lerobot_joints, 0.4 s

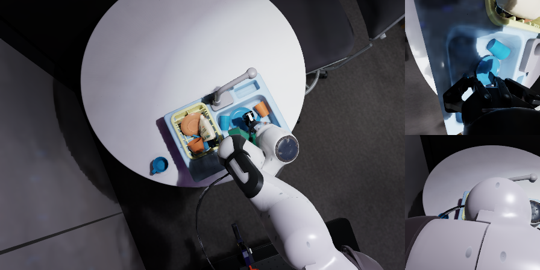R joints 8 30 -10 -123 55 173 33, 636 -70 62, 40 3 -92, 91 7 40, 41. Camera 485 161 1145, 16 -6 -99, -33 -94 0
{"j1.pos": 8.4, "j2.pos": 30.0, "j3.pos": -9.8, "j4.pos": -122.6, "j5.pos": 55.1, "j6.pos": 172.6, "j7.pos": 33.1, "grip.pos": 47}

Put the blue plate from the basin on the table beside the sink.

{"j1.pos": -3.3, "j2.pos": 27.2, "j3.pos": 4.5, "j4.pos": -123.2, "j5.pos": 70.2, "j6.pos": 179.4, "j7.pos": 14.9, "grip.pos": 45}
